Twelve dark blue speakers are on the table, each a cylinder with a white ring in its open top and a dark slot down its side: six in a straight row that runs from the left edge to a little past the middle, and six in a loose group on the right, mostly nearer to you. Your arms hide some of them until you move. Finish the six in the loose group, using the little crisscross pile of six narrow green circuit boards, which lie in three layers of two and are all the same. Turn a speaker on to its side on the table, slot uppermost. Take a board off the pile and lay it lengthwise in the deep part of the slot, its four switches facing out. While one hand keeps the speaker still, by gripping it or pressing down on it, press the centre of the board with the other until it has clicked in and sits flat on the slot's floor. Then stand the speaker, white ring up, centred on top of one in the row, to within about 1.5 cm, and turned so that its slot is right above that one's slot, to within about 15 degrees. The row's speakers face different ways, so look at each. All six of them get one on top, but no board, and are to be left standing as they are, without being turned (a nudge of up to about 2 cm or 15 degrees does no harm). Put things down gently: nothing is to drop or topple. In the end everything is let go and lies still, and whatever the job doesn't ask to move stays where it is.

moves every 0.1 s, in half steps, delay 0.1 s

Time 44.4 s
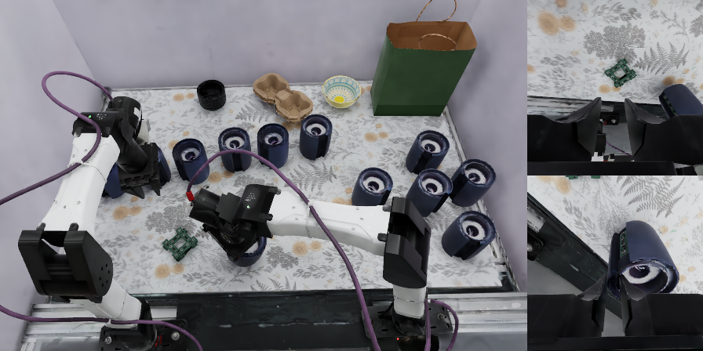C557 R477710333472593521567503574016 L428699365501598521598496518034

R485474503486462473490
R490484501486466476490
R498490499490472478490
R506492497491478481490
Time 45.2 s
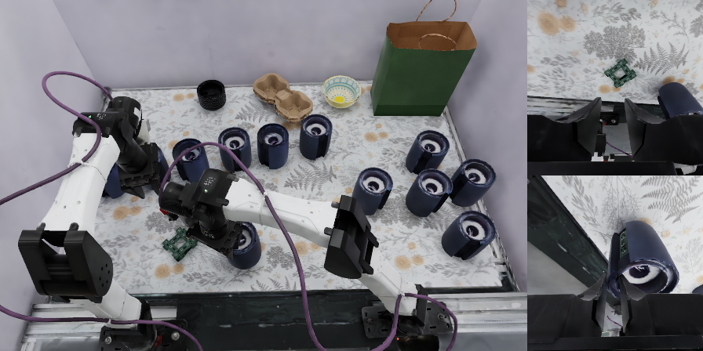C557 R474713333492600504545500590016 L428699365501598521598496518034

R496482502
R494478503
R494478503501502505490
R494478503501502505490
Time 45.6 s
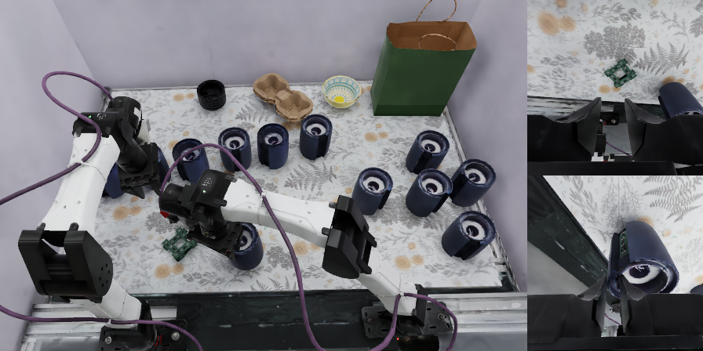C557 R475713333493600503543500590016 L428699365501598521598496518034

R494480503501502505490
R496486502
R499494502
hold
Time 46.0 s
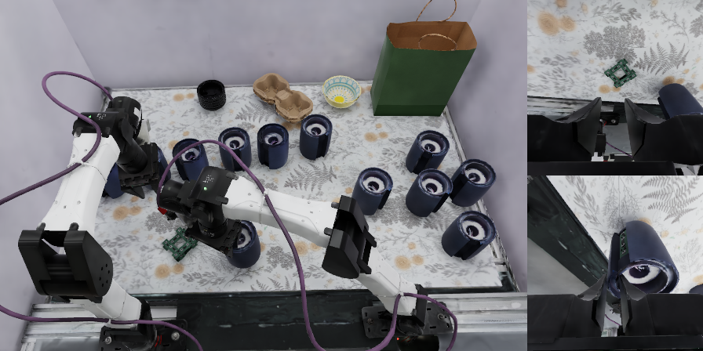C557 R474711333491600504543500590016 L428699365501598521598496518034

hold
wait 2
R500510500501504505490
R499518502501506510490
R502526501500506512490
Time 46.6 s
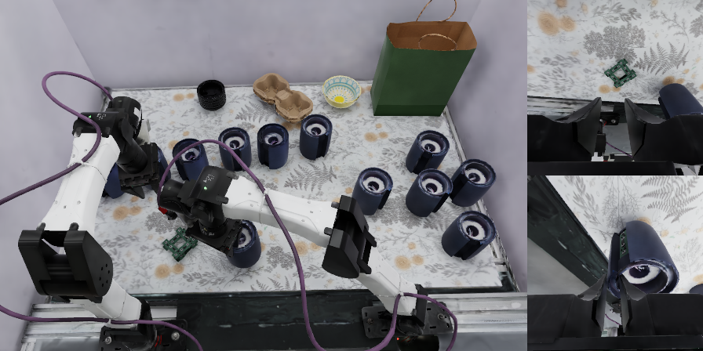C557 R474712333492600504543500590016 L428699365501598521598496518034

R496512502502506517490
R491492504504506521490
R485490503507504520490
R487494502504502516490
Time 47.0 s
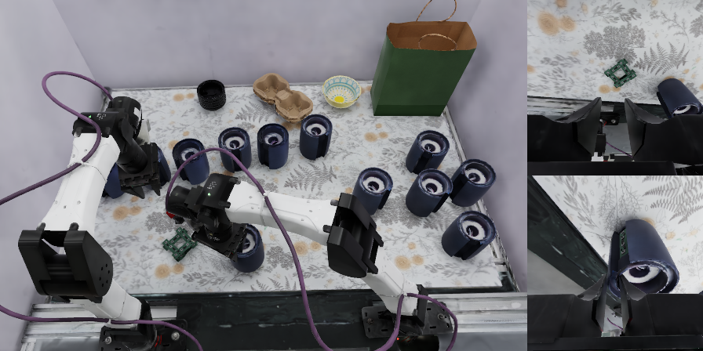C557 R476718333492600503546501589016 L428699365501598521598496518034

R488498500504500514490
R488498500505500512490
R487498502503500511490
R487498502503500511490
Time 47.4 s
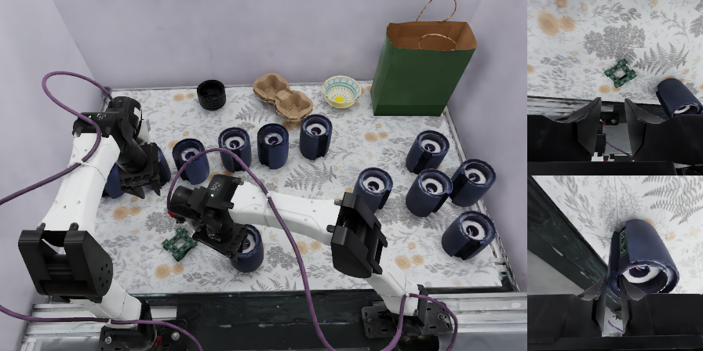C557 R476718333490599504547502588016 L428699365501598521598496518034

R487498502503500511490
R487498502503500511520
R486498501503500511520
R486498501504500509519
R491508499
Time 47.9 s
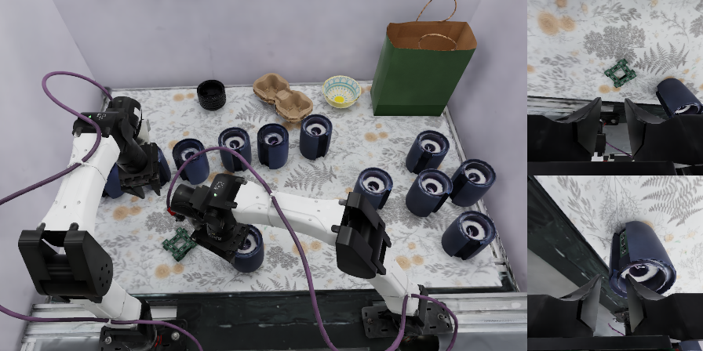C557 R474715334483598506547503588035 L428699365501598521598496518034

R502524497
R508526495496500491500
R508522495496498491500
R505518496497498494500
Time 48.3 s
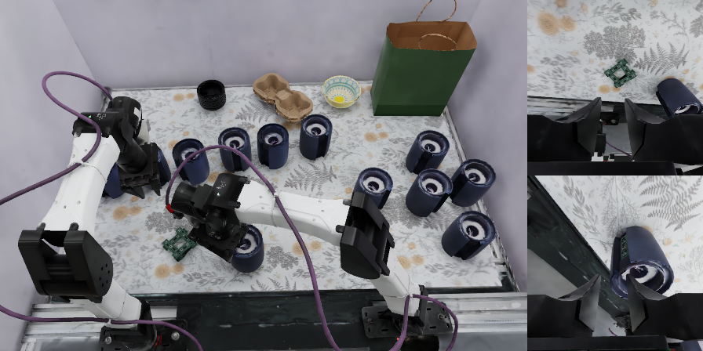C557 R474716334482598506547503588035 L428699365501598521598496518034

R505518496497500494500
R505504496498500496500
R504488498499500502500
R505466499502500508500
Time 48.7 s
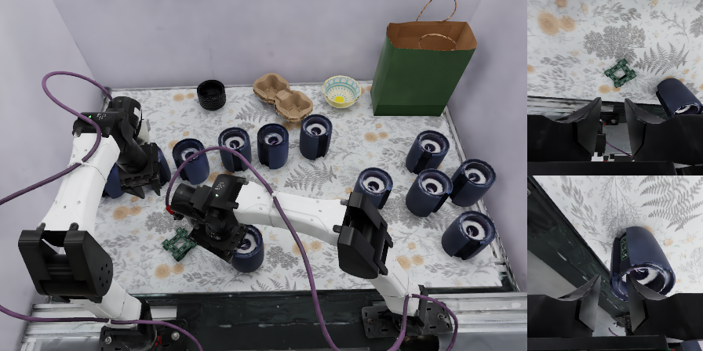C557 R474717334483598506547503588035 L428699365501598521598496518034

R504448498503500511500
R505436496505498515500
R505422496505498519500
R517408503506506517500
R531404507504514514500
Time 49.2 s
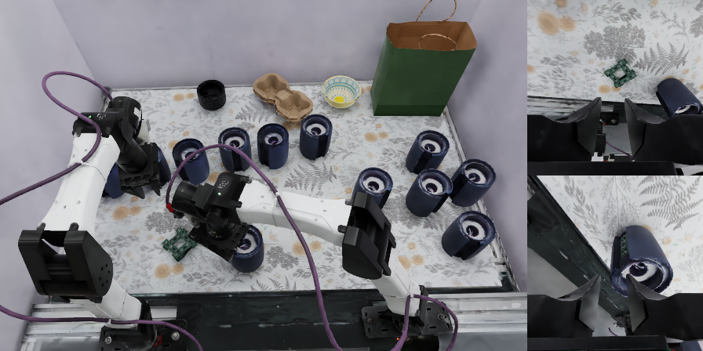C557 R474713334480598507547503588035 L428699365501598521598496518034

R556416515501526510500 L509500496
R576426529499534509500 L518498492503504499500
R583434533499536509500 L525496489503506499500
R594448530499536506500 L546492481510512499500
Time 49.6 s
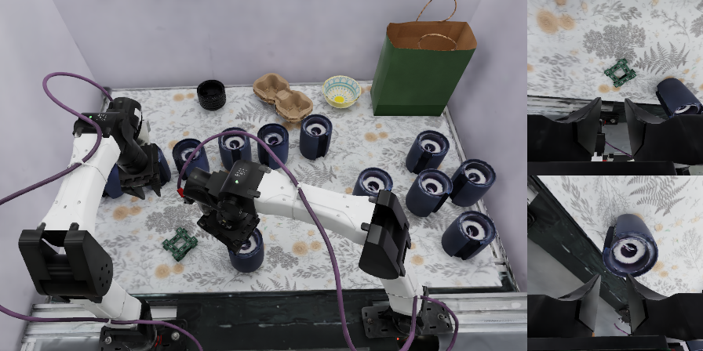C557 R481705336478597509556505583035 L428700364501598520598496519034

R591462526499536506500 L565484476515516497500
R592472524497536505500 L576480470520520498500
R588472528499536506500 L582478472523520497500
R581470532499534506500 L583484473524518495500
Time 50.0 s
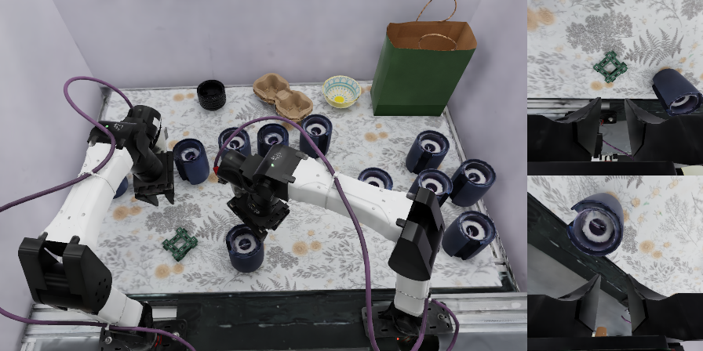C557 R496702341481597511571506570035 L438700360504597523599494509034

R579472528499534506500 L585490474521518496500
R562478518499526506500 L565490485518512497500
R565480515497524505500 L565490487520510498500
R570480516497526505500 L568492487521510496500
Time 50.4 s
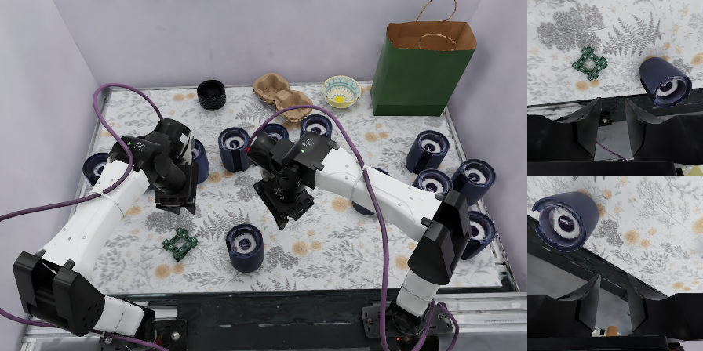C557 R507700347482597514582507557035 L451700354509596528600492496034

R580480522497530505500 L578494478523512497500
R568480515497524505500 L567490484521512496500
R565480513497522505500 L565490487521510496500
R566482511495522504500 L568490487522508494500
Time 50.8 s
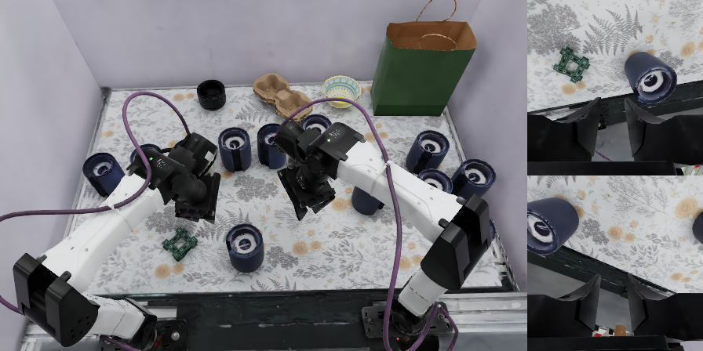C557 R518699352484597516589508544035 L462701349512594532599492486034

R575484514494526503500 L578494481522512494500
R566484511495524504500 L567492484520510493500
R566486511495524504500 L566492486523510493500
R568488510495524504500 L568496487523510493500
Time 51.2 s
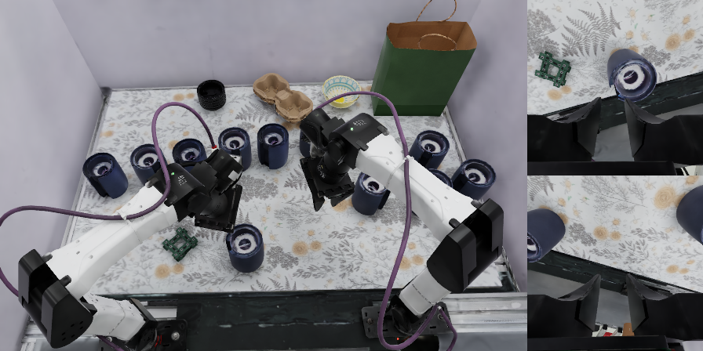C557 R529698356486598516595508530035 L473702344516592536597492477034

R579490516494528506500 L578498481526512492500
R559490509495520504500 L563494488521510492500
R559492509497518505500 L550502497519506491500
R560494512497518505500 L543510502518504492500
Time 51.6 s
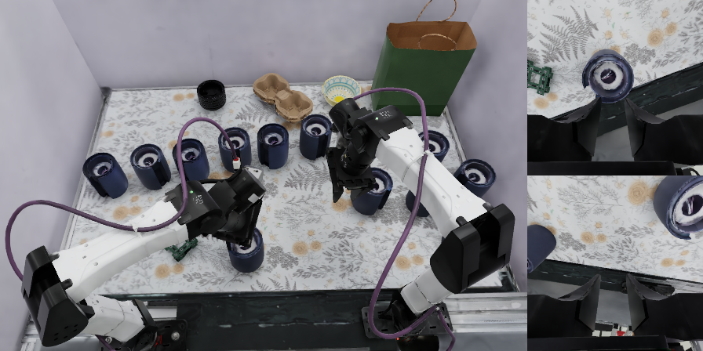C557 R540698360488598516599509513035 L483704339521589540594492468034

R575498519495522504500 L545520499520506493500
R585502525496528502500 L542518499518506492500
R576506521496524502500 L534514506517504491500
R562512518495518504500 L521508515514500492500
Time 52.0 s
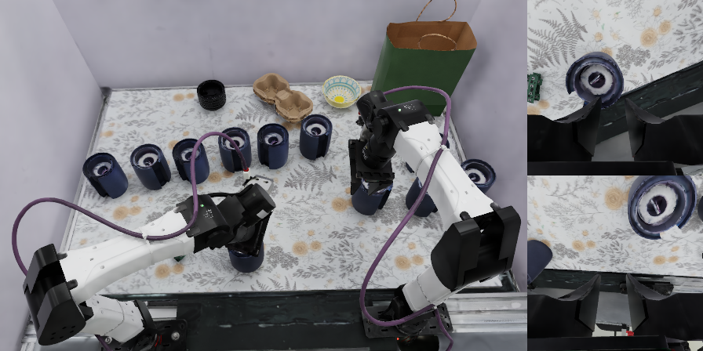C557 R552699365490598516599510497035 L487708336524587543593492464034

R541510513495512504500 L516500516511498493500
R531514511495508504500 L514492515511498493500
R523512511497506505500 L512490514510498494500
R522510513500506504500 L509490512509498496500
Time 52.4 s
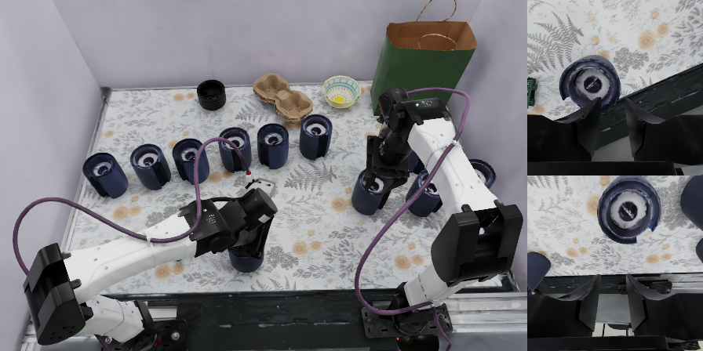C557 R560701367492599514599510487035 L489710337525586545593492464034

R520510514500506504500 L507490511509498496500
R514508511 L506490510506498497500
R510508511500500504500 L505492508506500497500
R511506509501500503500 L504494505
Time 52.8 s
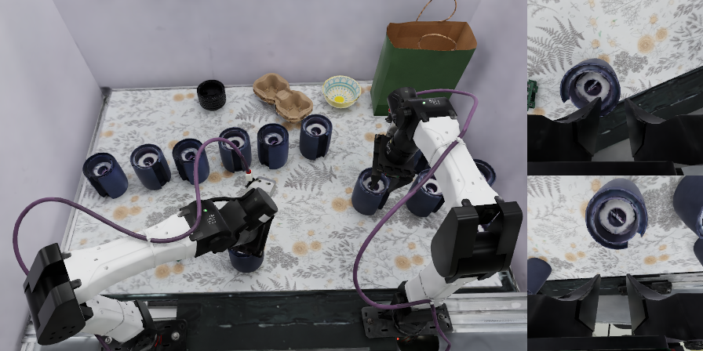C557 R563702369492599514598510481035 L489710338526584547593492464034

R511506509501502503500 L502494504
R513506510502502504500 L502496501
R509506508 L501496498
R505504508
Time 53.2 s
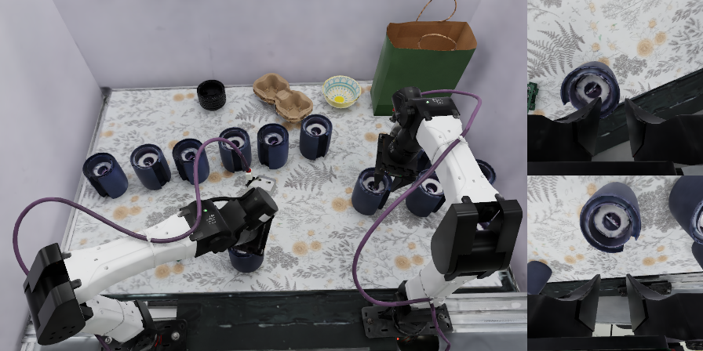C557 R566703370493599514597510479035 L490710339526584548593491464034

R500502504
R498502503
R498500503
R496500502
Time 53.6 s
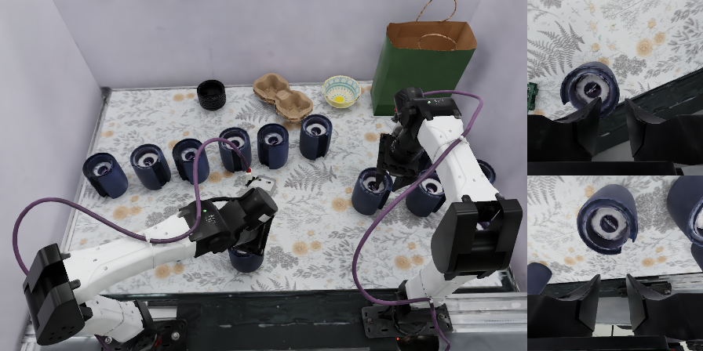C557 R566703370493599514597510478035 L490709339527583549593491464034

hold
hold
hold
hold
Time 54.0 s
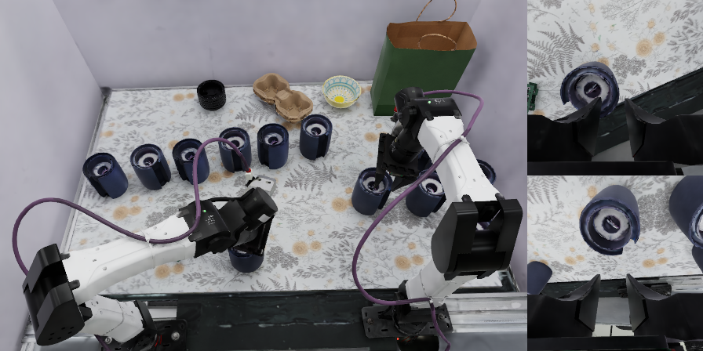C557 R566703370491599514597512480035 L490709339527583549593491464034

hold
R500500500498508499500 L503510502497502505500
R502502501497514501500 L510520503495502509500
R502504501497530501500 L513530505493504512500
R502506501496544502500 L515538506492504514500
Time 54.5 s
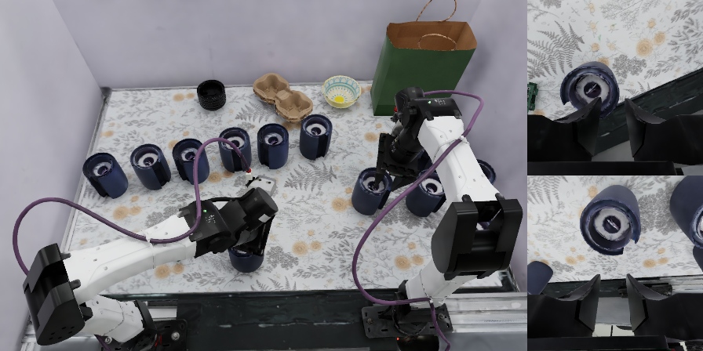C557 R566703371491599514597512477035 L490711339525584548593493464034

R502506501495554501500 L513534505492504514500
R503504502496558500500 L513528505494502510500
R505500503498560499500 L513522505495502509500
R505500503497562498500 L511522504495502509500
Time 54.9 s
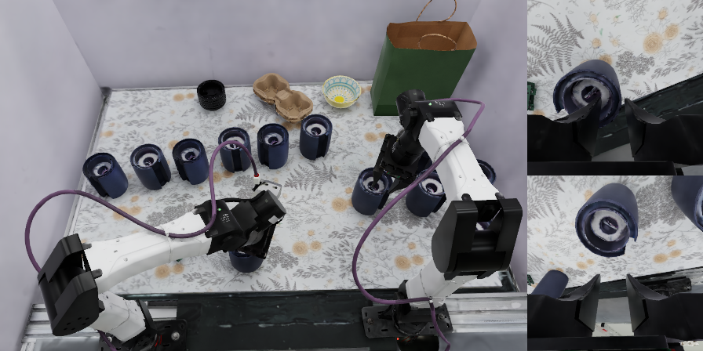C557 R565705370491599513588513455035 L490717339519588544593498464034

R506498501498564499500 L511514504496502507500
R507494504499564497500 L510506506
R507494500499564497500 L510500506
R509490501500564496500 L510498506
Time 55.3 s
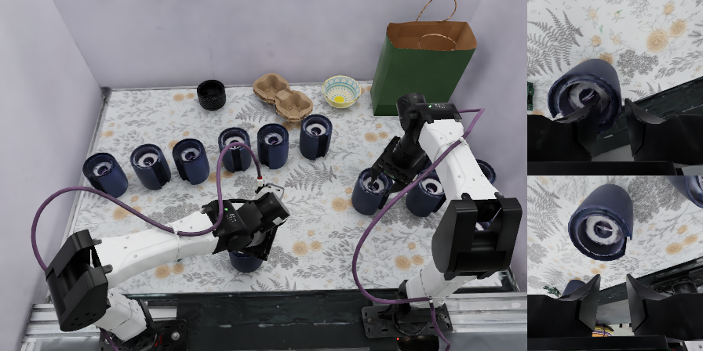C557 R565707370493599511575512435035 L490719339518589543593499464034

R508488498500564496500 L510498506
R510486499500564496500 L510498506
R509488496498564496500 L507500504499502502466
R510490494498564496500 L500502500499500502466
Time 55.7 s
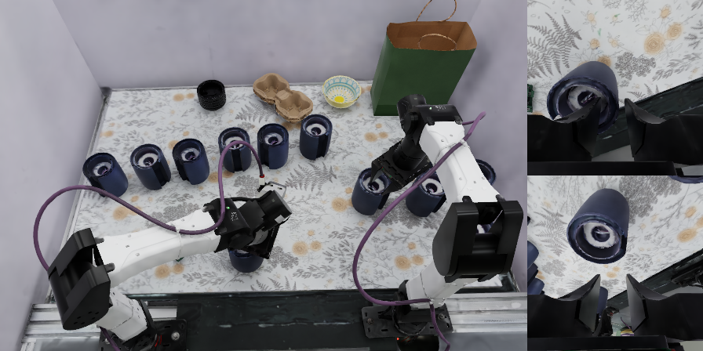C557 R564706371496599511555512417035 L491718340518588543593499463027

R511494490495564497500 L498502496497500501479
R509496489495564497500 L497502498497500501484
R511502490495562497500 L497488498497500501484
R510508487494558494500 L498474496498500499484
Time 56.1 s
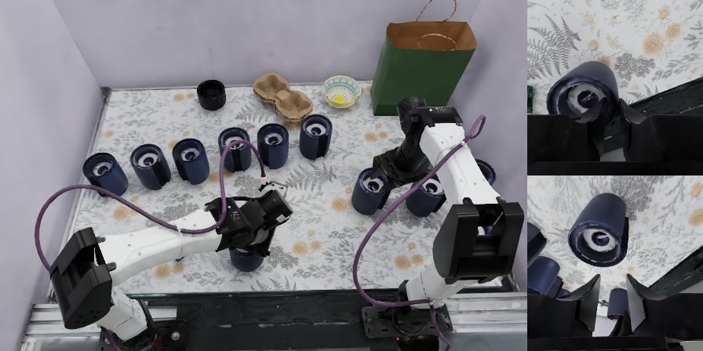C557 R564707372498599510531511405035 L492718340518588543593499463017

R510514487496546495500 L498454496
R511514490497536494500 L498434496
R510506494501524494500 L493414508502494497490
R510496499504516493500 L493398519507490492490
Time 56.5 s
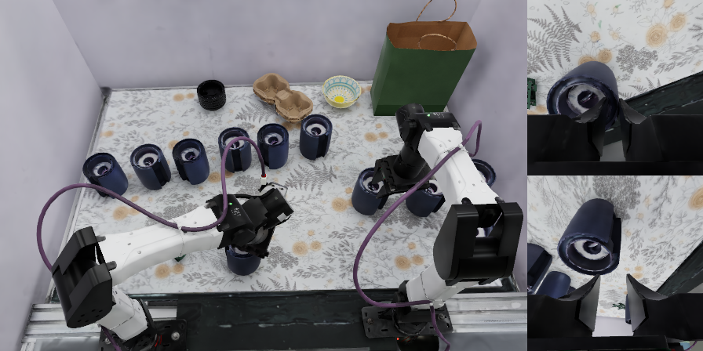C557 R565710370499600506511506401035 L490716338515591539592501462017

R509492501504510493500 L474400536510482492490
R510490499504506493500 L451410548510474492490
R509490496502506492500 L432422553510470494490
R509490496502504492500 L418424552510468494490
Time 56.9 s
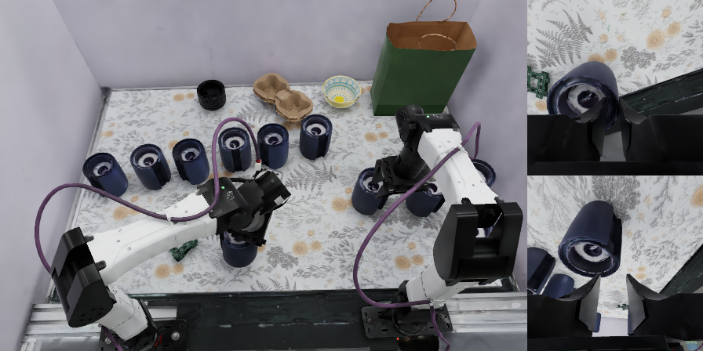C557 R565711371499600506508506401035 L487707341512592538595501468017

R508492495501504494500 L418420549513470494490
R505494496 L418412552518472490490
R502496497 L441416542520480489490
L439418541520482489490
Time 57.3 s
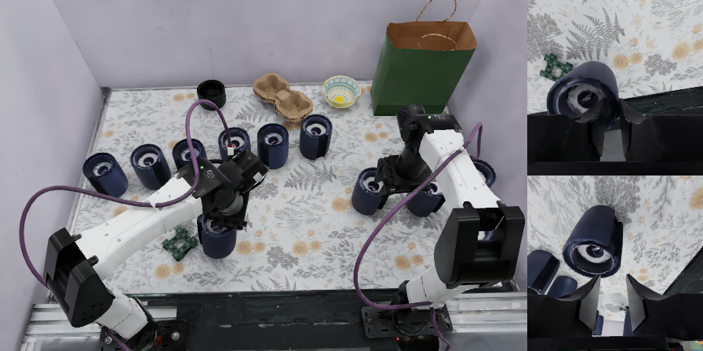C557 R566710371502600508506508401035 L475704348503593537599504483017

L436422541521482492490
L422422549520478493490
L433428542520482493490
L433424539522484494490
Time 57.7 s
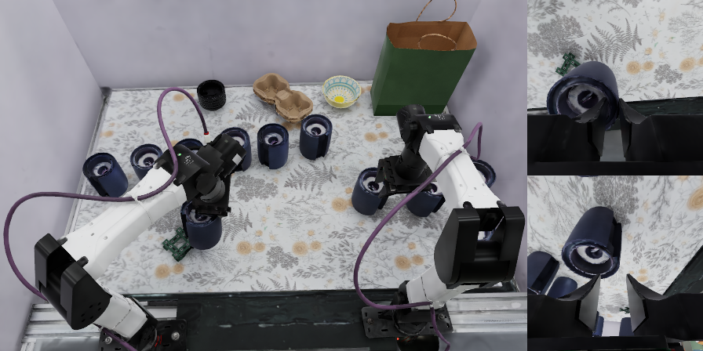C557 R566710370503600508505507400035 L466700353499593538600504495017

L433424539522484494490
R498498503 L421420544522480494490
R498498503 L434424540524484495490
R498498503 L431428538524484495490
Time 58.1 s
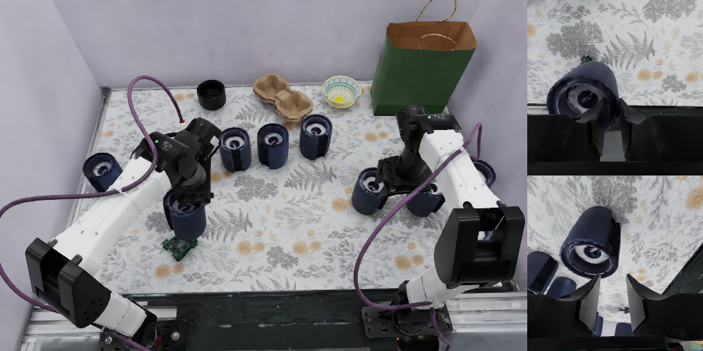C557 R566710370503600507506507400035 L456696359495592538600503505017

R498498503 L432430537523486497490
R500498504 L421426544523482497490
R500498504 L434428540524486498490
R500498504 L434432545523486500490
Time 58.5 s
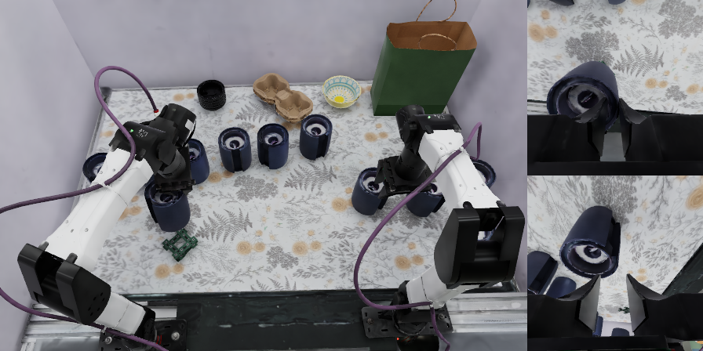C557 R566710370503600507506507400035 L444690364491591540598502517017

L436440546521486501490
L423438552521482501490
L435446547520484502490
L434446549521486503490
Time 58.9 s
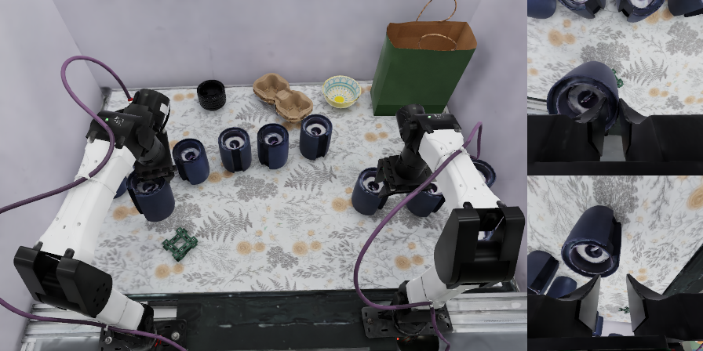C557 R566709370503600508506507400035 L434687369488591540596501527017

L435444547520486502490
L424440555521482503490
L434444549521484503490
L431444550523486504490
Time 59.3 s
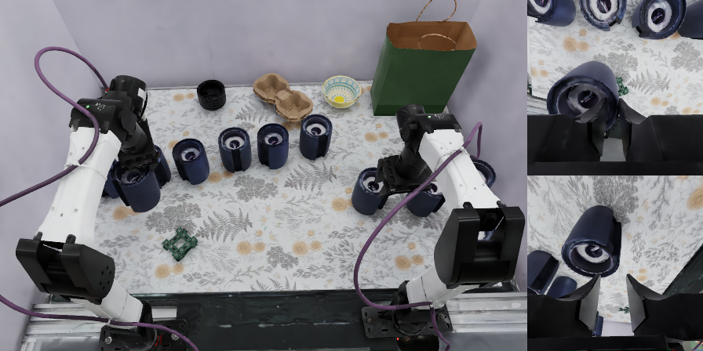C557 R566709370503600508506507400035 L427684374485591539594501534017

L433444551521486503490
L421440560523482504490
L432444553523484504490
L430446552522484506490
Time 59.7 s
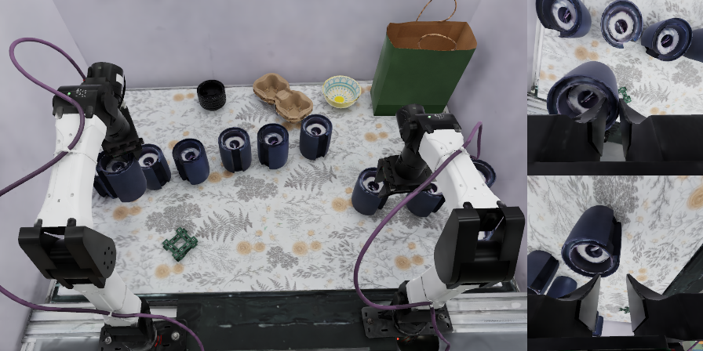C557 R566709370503600508506507400035 L417682381482590539591500542017

L431448550522484506490
L421442560523482504490
L434448549524486507490
L432452548524484507490
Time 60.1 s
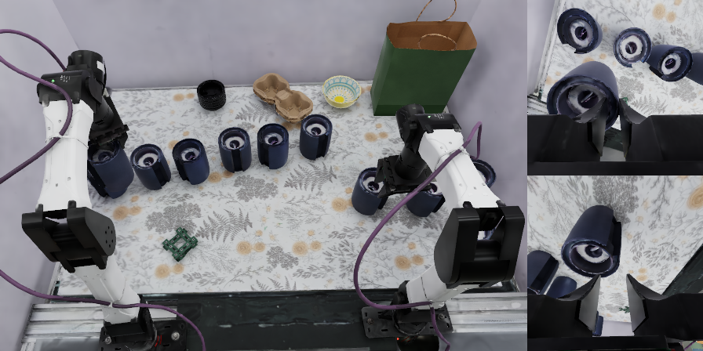C557 R566710370503600507506507400035 L408681388479590538587499550017

L439454545522486506490
L434450549524484507490
L445450546525486508490
L449458535524486507490
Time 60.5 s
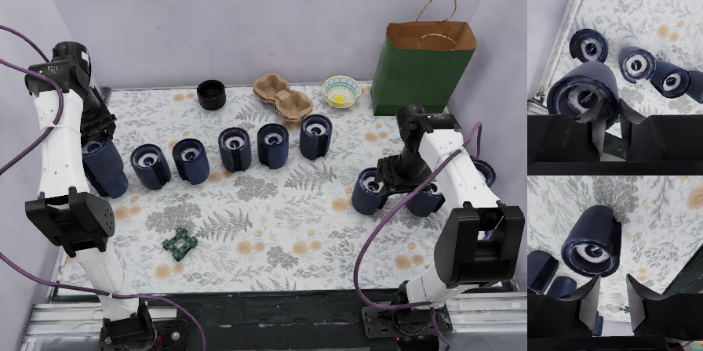C557 R566710370503600507506507400035 L400681394477590537583499555017

L459460527521488508490
L463458527523488509490
L462456529525488508490
L463456527525488508490
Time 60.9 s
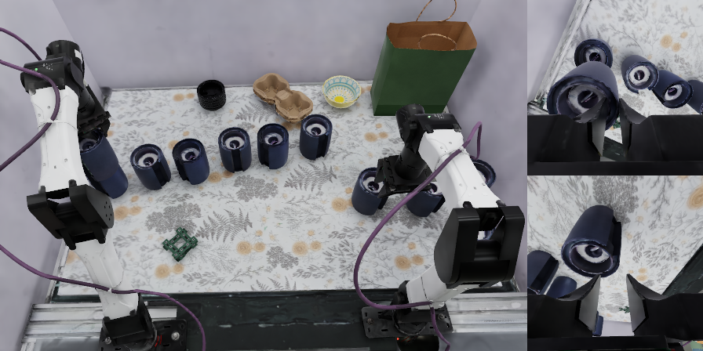C557 R566710370503600507506507400035 L396683396476590535581499558017

L465452528527488509490
L468452530527488509490
L473454530527490509490
L473456530529490510490
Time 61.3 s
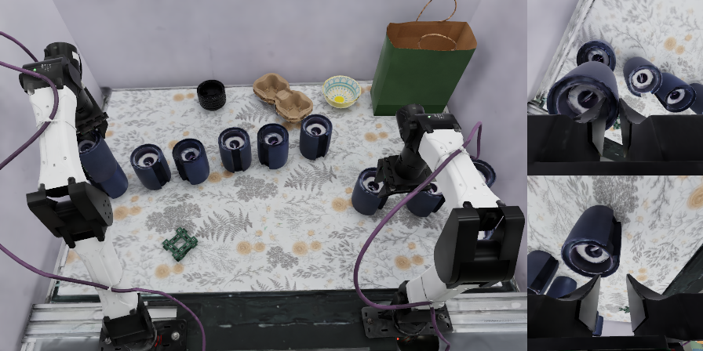C557 R566710370503600507506507400035 L394685397476591533580500560017

L472456528529490510490
L473456526529490510490
L474452520527490509490
L478444517529492510490
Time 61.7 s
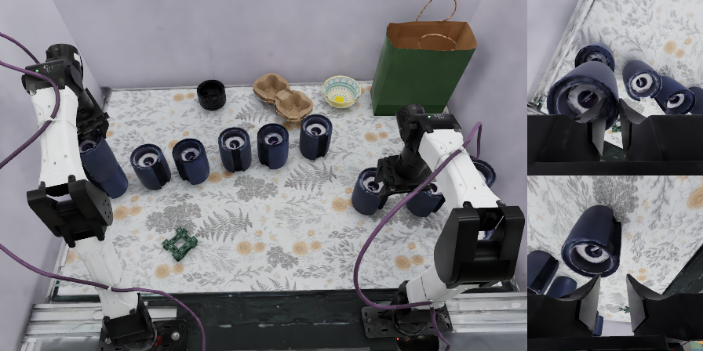C557 R566710370503600507506507400035 L394688399475591534580499561017

L479438516529492510490
L479438516529492510490
L480434514529492510490
L481436512526492511490
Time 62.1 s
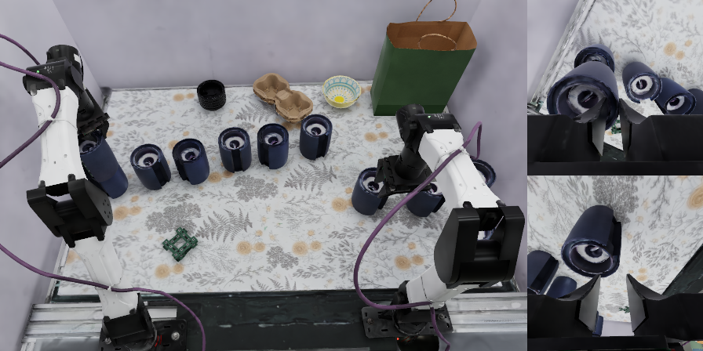C557 R566710370503600507506507400035 L393688400475591534579499561017

L484440507524494510490
L490444501520496509490
L493456500515498506490
L496478502507498504490
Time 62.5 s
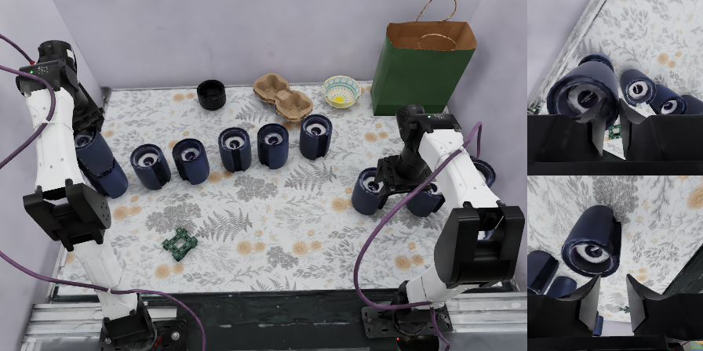C557 R566710370503600507506507400035 L391682400471586542578495563017

L497502505
L498514511
L498514511
L498514511
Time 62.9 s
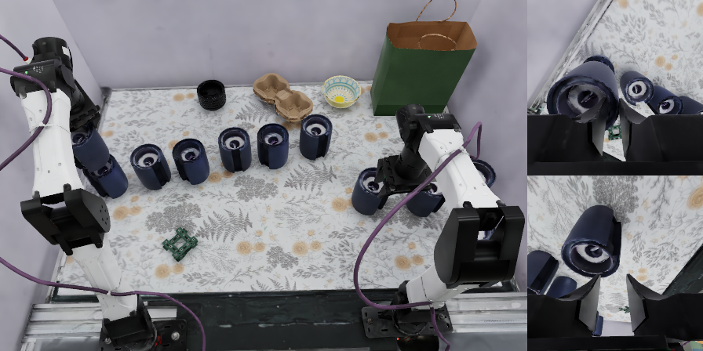C557 R566710370503600507506507400035 L391679400469585544577495564017

L498512511
L499512509
L500514507
L501512503
L502508501
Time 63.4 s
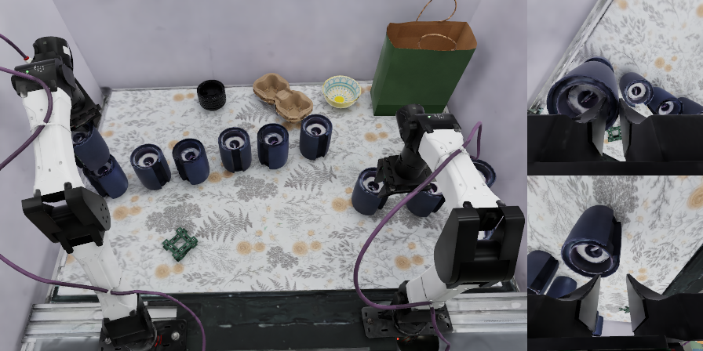C557 R566710370503600507506507400035 L391680401470585544577495564017

L503504499
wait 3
R497510501496500500500 L502510501498502499490
R495522501491500499500 L500520504494502499490
R493532500487500499500 L500534507492502498490
